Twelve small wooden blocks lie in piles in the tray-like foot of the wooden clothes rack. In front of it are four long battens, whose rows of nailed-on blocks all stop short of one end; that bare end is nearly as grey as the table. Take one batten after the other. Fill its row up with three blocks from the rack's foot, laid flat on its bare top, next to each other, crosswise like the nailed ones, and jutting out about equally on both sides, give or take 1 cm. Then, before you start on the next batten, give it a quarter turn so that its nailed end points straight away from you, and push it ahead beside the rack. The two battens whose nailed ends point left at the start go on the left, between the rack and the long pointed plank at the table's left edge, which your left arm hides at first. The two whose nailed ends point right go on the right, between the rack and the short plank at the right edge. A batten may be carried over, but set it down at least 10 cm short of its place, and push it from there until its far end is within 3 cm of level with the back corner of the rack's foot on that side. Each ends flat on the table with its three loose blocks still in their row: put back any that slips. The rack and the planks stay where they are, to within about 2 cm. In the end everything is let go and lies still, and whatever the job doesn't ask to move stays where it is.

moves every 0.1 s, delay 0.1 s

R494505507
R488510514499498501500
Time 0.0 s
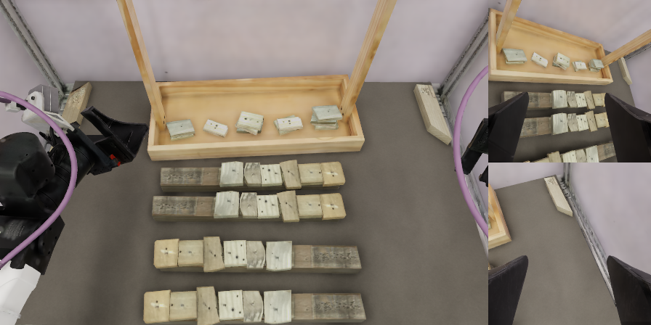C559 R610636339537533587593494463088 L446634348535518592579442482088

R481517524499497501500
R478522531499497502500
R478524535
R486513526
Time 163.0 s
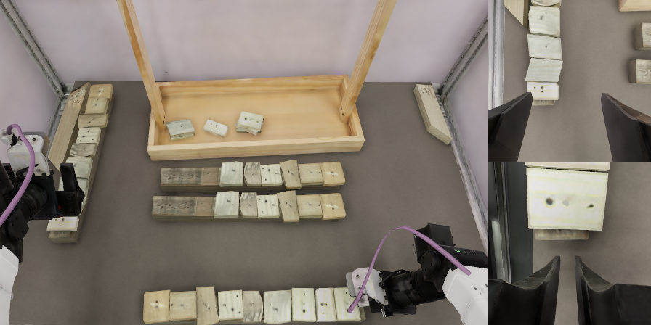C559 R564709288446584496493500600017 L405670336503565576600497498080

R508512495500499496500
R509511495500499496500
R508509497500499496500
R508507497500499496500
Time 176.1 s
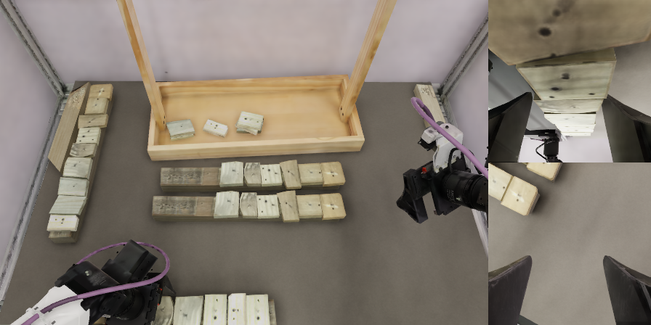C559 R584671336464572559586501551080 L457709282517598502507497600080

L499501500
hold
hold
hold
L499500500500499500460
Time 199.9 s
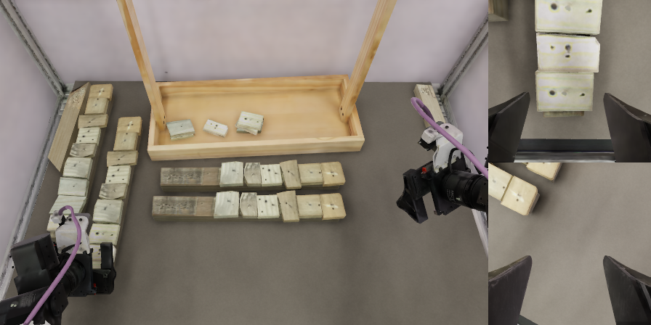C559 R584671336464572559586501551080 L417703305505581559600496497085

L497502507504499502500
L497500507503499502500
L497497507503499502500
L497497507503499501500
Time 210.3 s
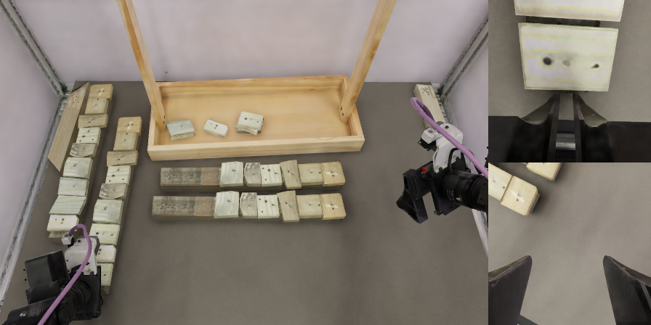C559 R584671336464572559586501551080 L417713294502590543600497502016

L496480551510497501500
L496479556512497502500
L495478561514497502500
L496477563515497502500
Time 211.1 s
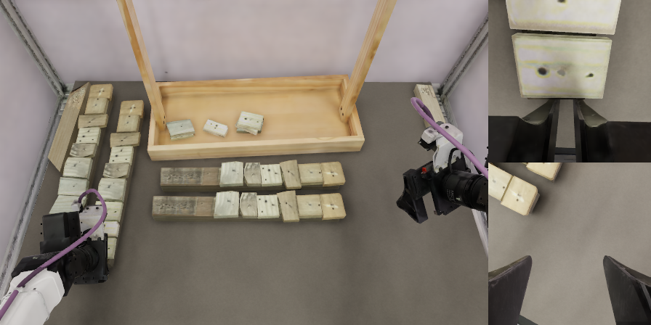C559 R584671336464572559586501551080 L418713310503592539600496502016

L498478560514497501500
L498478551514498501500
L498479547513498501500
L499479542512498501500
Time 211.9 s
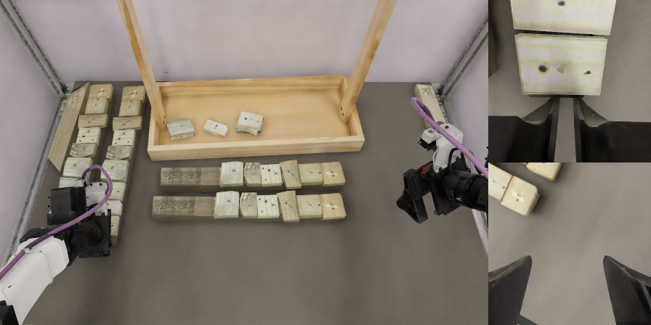C559 R584671336464572559586501551080 L417712322502591542600497503016

L499491516507498500500
L499494514506498500500
L500496512506498500500
L500496511506498500500
L500496511506498500500
L500495511505498500500
L500494511505498500500
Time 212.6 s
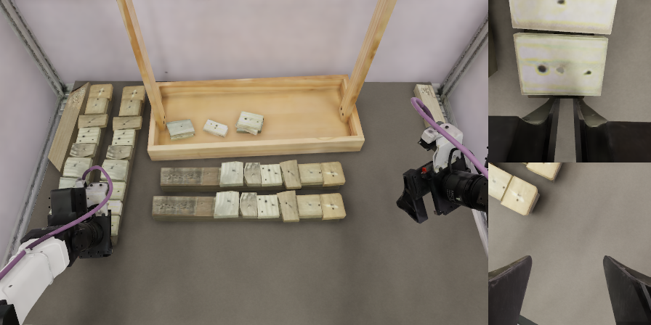C559 R584671336464572559586501551080 L417712322502591542600497503016

L499494511505498500500
L499494511505498500500
L499494511505498500500
L500494510505499500500
L500495509504499500500
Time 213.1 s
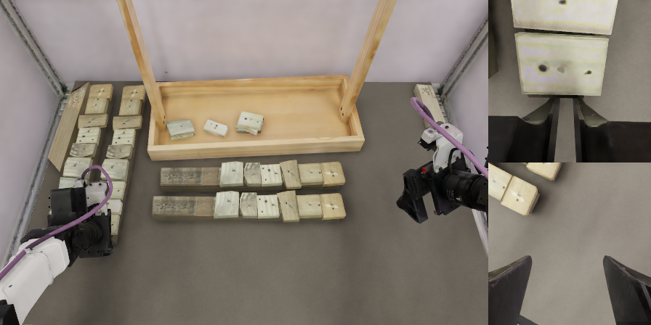C559 R584671336464572559586501551080 L417712323502590543600496504016

L500496506503500500500
L500497504
L500497503
L500498502
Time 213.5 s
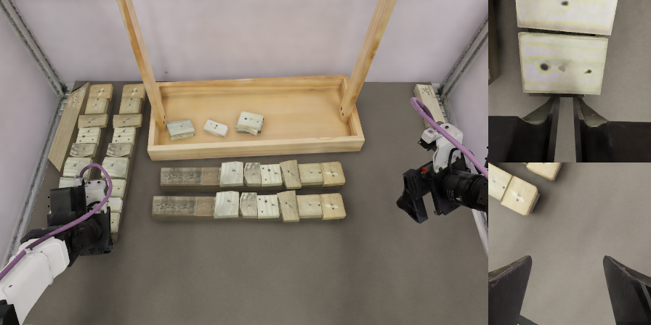C559 R584671336464572559586501551080 L417711324501589545600496505016

L500498501
L500498501
L500498501
L500498501
L500498501
L500498501
L500498501
L500498501
L500498501
L500498501
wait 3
L500496495
L501492489
L501484478
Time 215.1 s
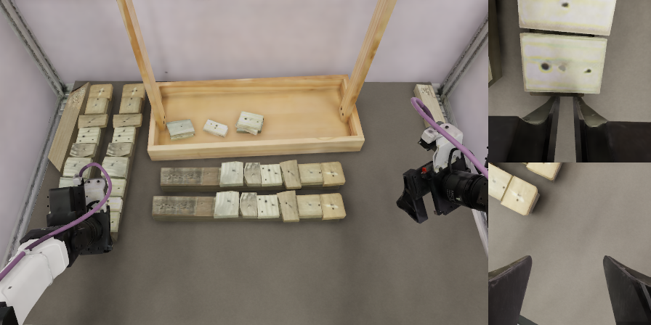C559 R584671336464572559586501551080 L417709325501588548600496504016

L502480465
L503471463493500499500
L503466464490500499500
L509468485490499498540
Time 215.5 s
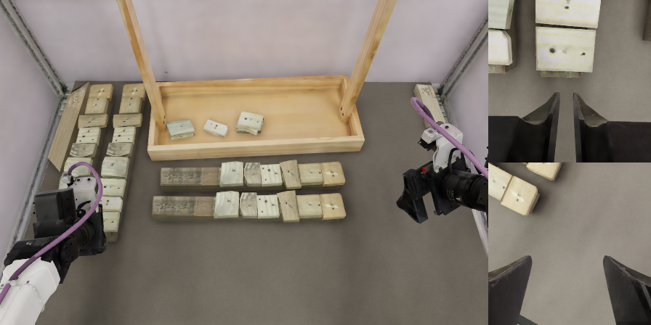C559 R584671336464572559586501551080 L417696322500583556600497504016

L515473502491498498540
L521492513492497498540
L522507518493495498534
L519516521495493499529
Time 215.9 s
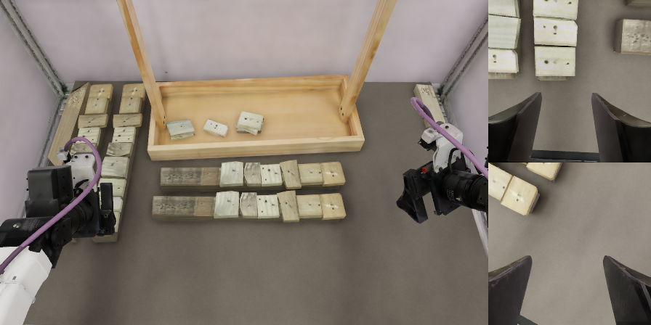C559 R584671336464572559586501551080 L424685329503582558600496500071

L510514516496492500516
L510508525501492500500
L510506531503492500500
L514507537504492500500
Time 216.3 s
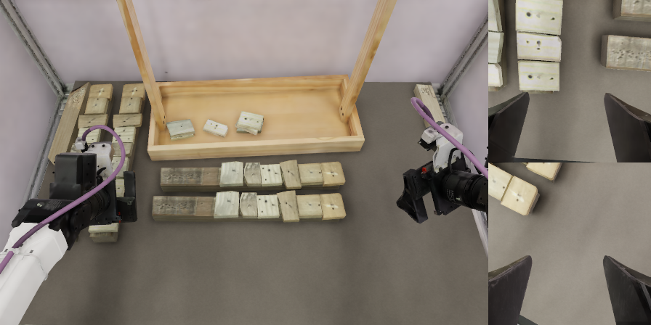C559 R584671336464572559586501551080 L429686337501581559600496503087

L511510528502493500500
L510509529503493501500
L510508531503492501500
L514507538504493501500
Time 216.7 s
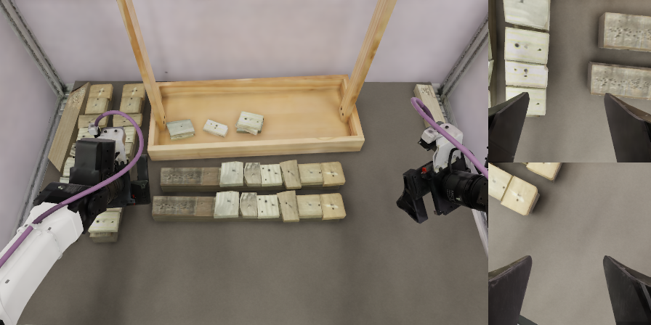C559 R584671336464572559586501551080 L433686346500578562600496505087

L510509530503493501500
L509510529503493501500
L509510530503493501500
L513509538504493501500
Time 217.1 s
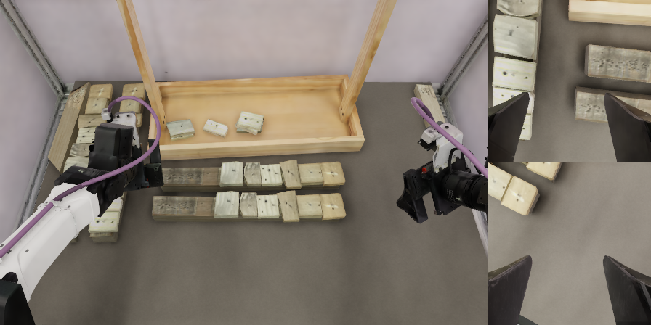C559 R584671336464572559586501551080 L438686356498574567600496508087

L511511529503494501500
L510512528503493502500
L510511529503493502500
L513510538504493502500
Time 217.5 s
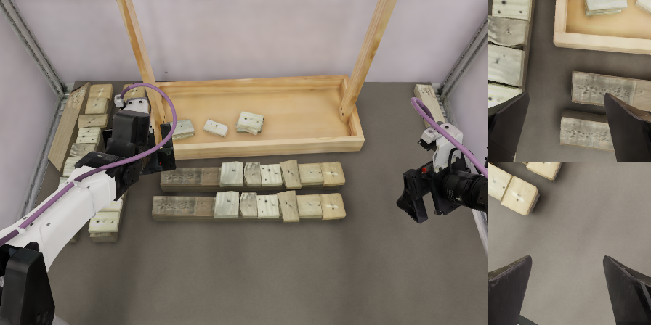C559 R584671336464572559586501551080 L443686367496570571599495510087

L509512529503494501500
L508513528503494502500
L508513529503493502500
L513511538504493502500
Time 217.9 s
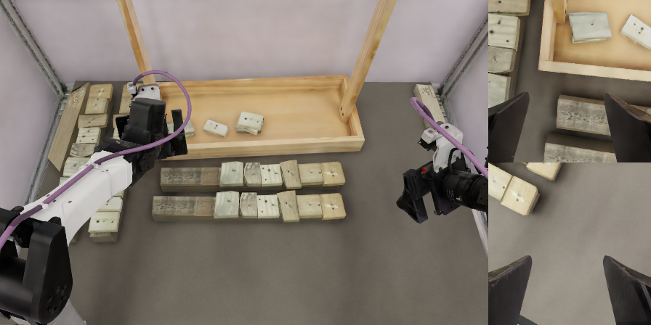C559 R584671336464572559586501551080 L448686377494566575599495512087

L511513529503494502500
L509517527502494502500
L506518525502493502500
L507517531502493502500
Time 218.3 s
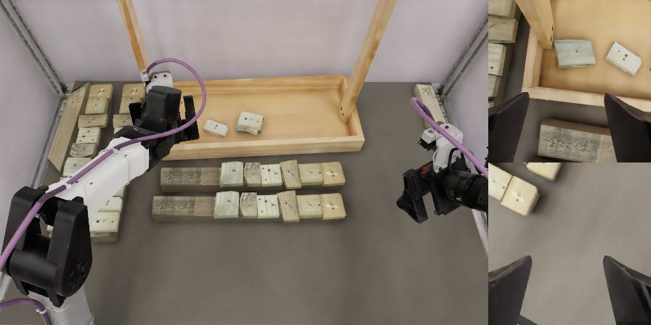C559 R584671336464572559586501551080 L454685388492561579599495514087

L506519524501494502500
L502523517500495502500
L498525512499495502500
L496526511499495502500
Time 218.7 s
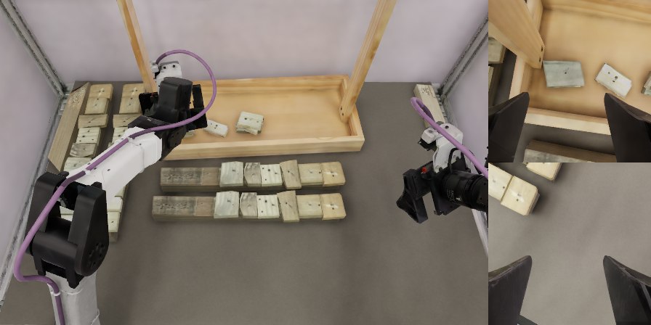C559 R584671336464572559586501551080 L457687397490557582599495516087

L496525510498496502500
L495524506498496502500
L494523504497496501500
L492523503497496501500
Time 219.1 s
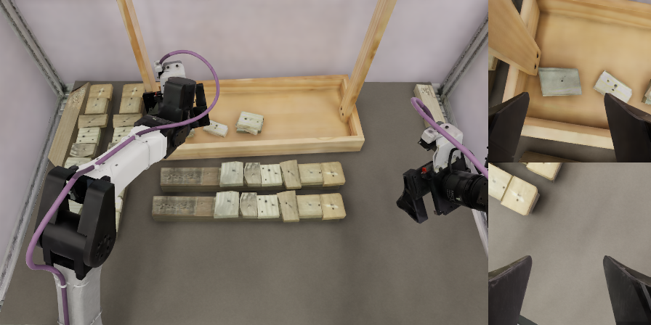C559 R584671336464572559586501551080 L458690400489556582599495516087

L491524503497497501500
L490526502497497502500
L490526501497497502500
L491524499496497502500
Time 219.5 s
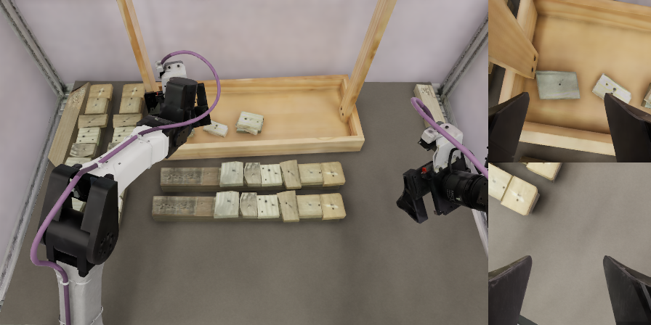C559 R584671336464572559586501551080 L458691402489555583598494516087

L491523498496497502500
L490522497495497502500
L490521497496497502500
L490521496495497502500
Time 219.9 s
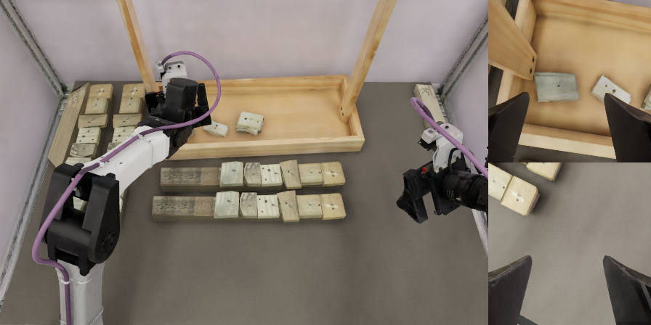C559 R584671336464572559586501551080 L459691402489555583598494516087

L491520496496497502500
L492515496497497502500
L493509497498498501500
L494505497
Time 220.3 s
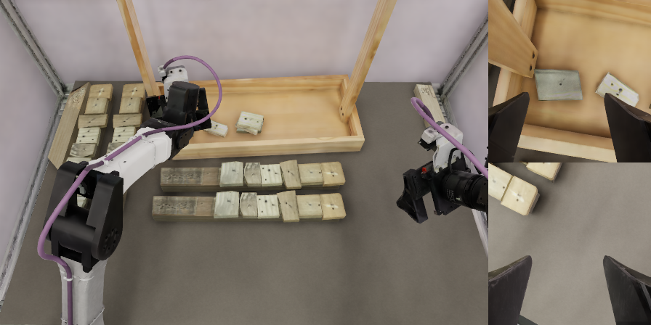C559 R584671336464572559586501551080 L458695402487556582598497518087

L496504497
L498504496
L500504497
L501501498
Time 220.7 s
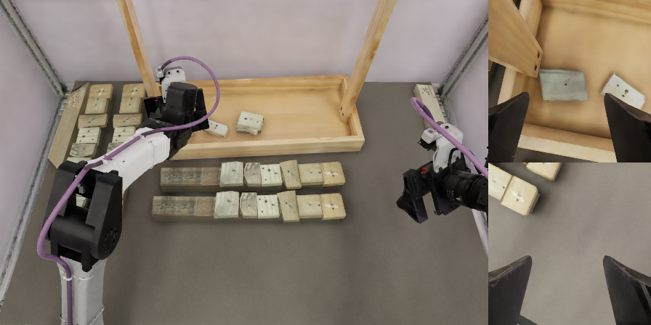C559 R584671336464572559586501551080 L456697401486557581598497519087

L502499499
L502498500
L502498500
L502498500
L502498500
L502498500
L501498500
L501498500
hold
L501498500
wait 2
L497503504500499500500
L494507507500497500500
L493513510500497500500
L491518513500496500500
L492516513500496500500
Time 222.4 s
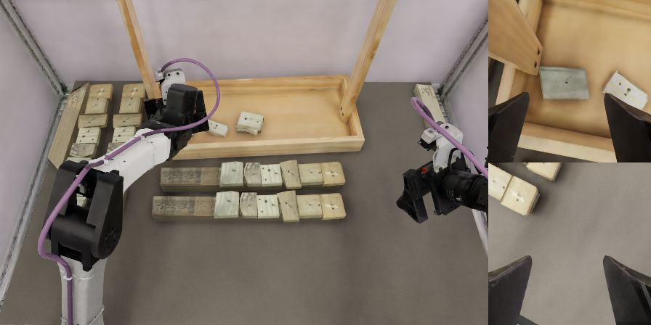C559 R584671336464572559586501551080 L456698401486558580598497520087

L493513514501497500500
L496507514503498499500
L497503513504498499500
L497504513504498499500
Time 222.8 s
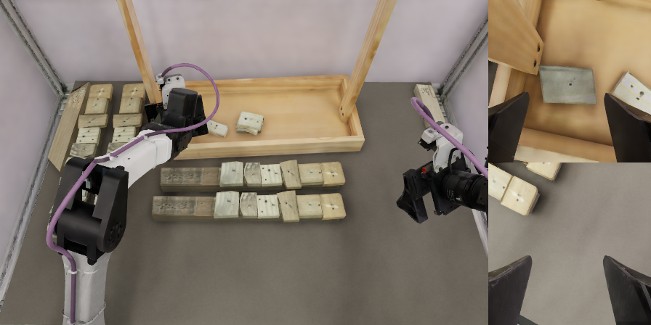C559 R584671336464572559586501551080 L455704402484560579598498521087

L497506512503498500500
L497508512503498500500
L497508511
L496507511
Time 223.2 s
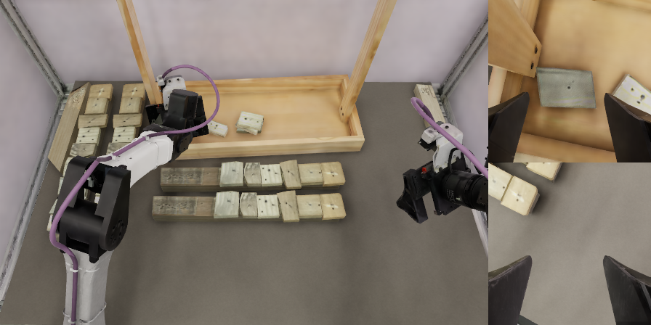C559 R584671336464572559586501551080 L455706403484559579598498521087

L496505512503498500500
L496503511503498500500
L496503510
L496501510
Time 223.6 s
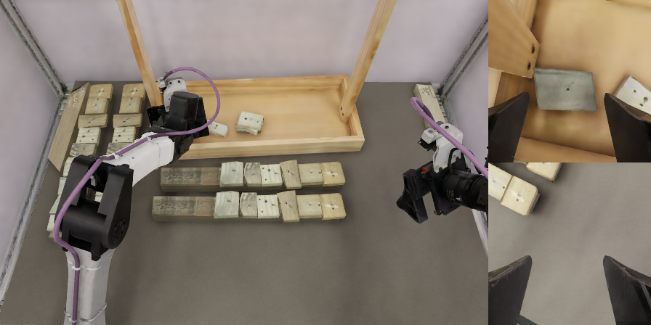C559 R584671336464572559586501551080 L455708404484559579598497521087

L496499510
L496499510
L496499509
L496499508
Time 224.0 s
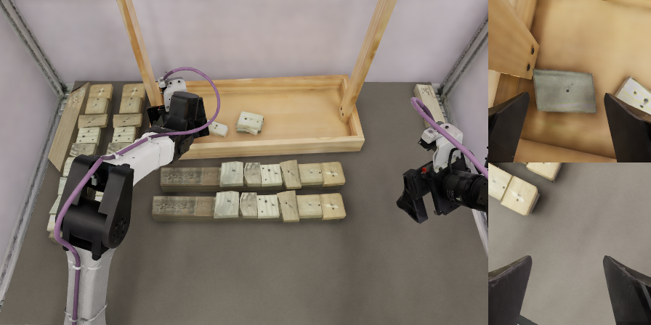C559 R584671336464572559586501551080 L455708404484559579598497522087

L497499505
L499498503
L501498501
hold
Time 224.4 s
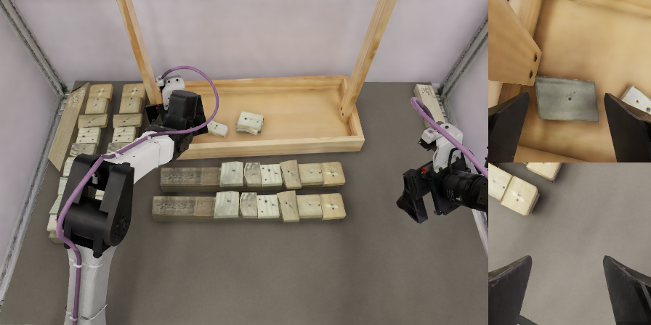C559 R584671336464572559586501551080 L454708406483557580597497523087

hold
hold
L501501499499501500460
L501501499499501500460
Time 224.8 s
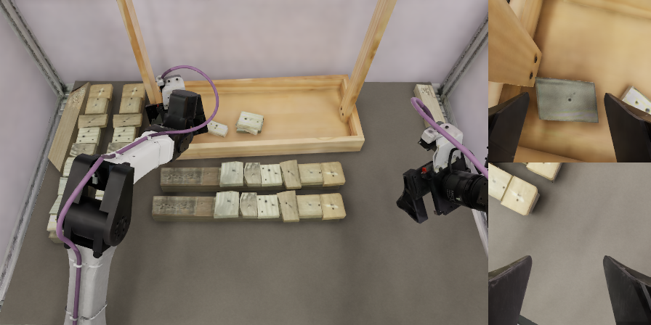C559 R584671336464572559586501551080 L454708406483557580597497523082

L501501499499501500460
L501501499499501500460
L501501499499501500460
L501501499499501500460
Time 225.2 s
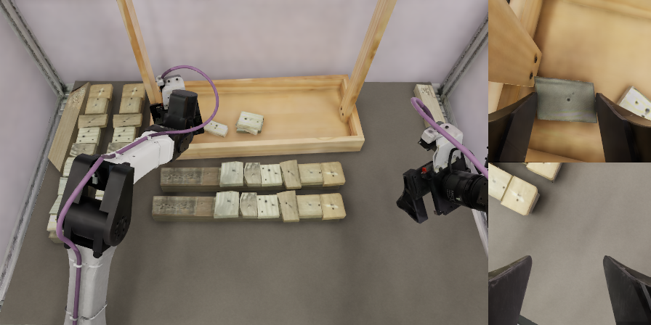C559 R584671336464572559586501551080 L454708406483557580597497523067

L501484501502501499490
L502468503505501498490
L502461501505501498490
L503453499505501498490
L504436495505501498490
L506422492506501498490
L509417484505507498490
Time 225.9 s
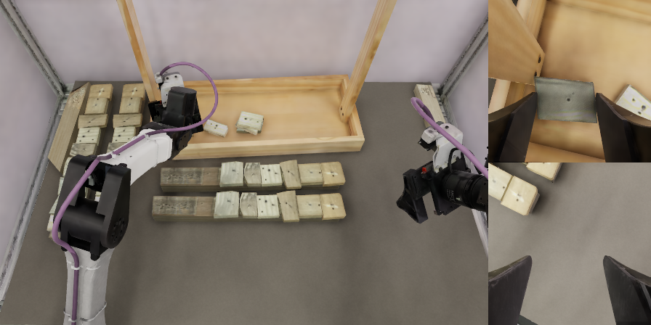C559 R584671336464572559586501551080 L453703406483557580597497523067

L510420476505512499490
L514440468503520500490
L515464461500526502490
L517488459498530503490
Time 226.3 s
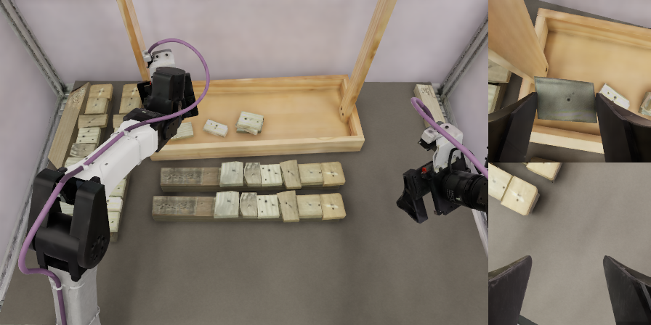C559 R584671336464572559586501551080 L454679400493552585599493512067

L518499463498531503490
L518497467501532502490
L517490469503532501490
L515484471506532501490
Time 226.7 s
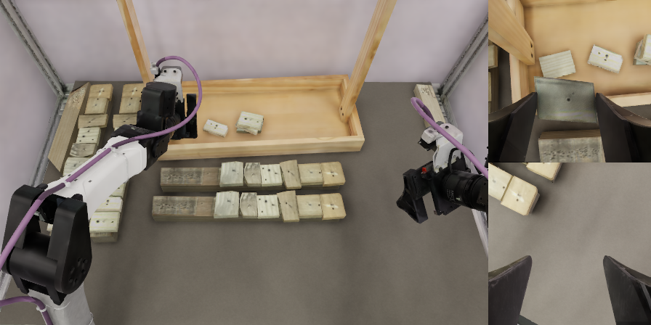C559 R584671336464572559586501551080 L459684389512558580599496489067

L515481472507532500490
L516483470507533500490
L517486469506533501490
L517491467505534501490
